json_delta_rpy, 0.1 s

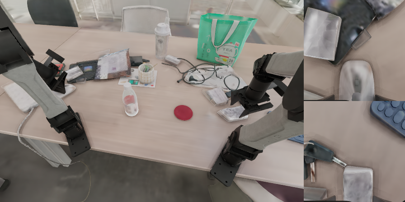R 210 -362 34, 11 -21 -97, -93 -36 -3, 67. L 198 495 34, 41 -20 -89, -46 -89 -1, 73. Camera -218 -49 542, 63 10 -77, 16 -99 0

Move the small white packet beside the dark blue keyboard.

{"right": {"position": {"x": -0.1, "y": -0.4, "z": 0.5}, "rotation": {"roll": -0.1, "pitch": 0.1, "yaw": 0.1}, "grip": 0.92}, "left": {"position": {"x": -0.3, "y": -0.5, "z": -0.5}, "rotation": {"roll": -0.2, "pitch": 0.1, "yaw": -0.1}}}
